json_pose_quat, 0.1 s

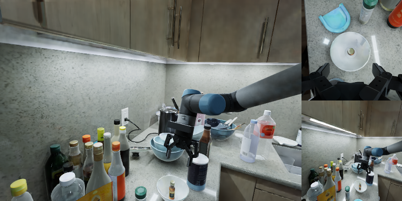R 678 53 153, -12 30 -95, 93 38 0, 84. Camera 286 454 524, 82 -53 -21, -54 -84 3
{"arm": {"position": [0.678, 0.053, 0.153], "rotation": [0.138, -0.550, -0.819, -0.092], "gripper": 0.084}}

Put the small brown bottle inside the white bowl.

{"arm": {"position": [0.679, 0.052, 0.157], "rotation": [0.135, -0.550, -0.819, -0.090], "gripper": 0.085}}
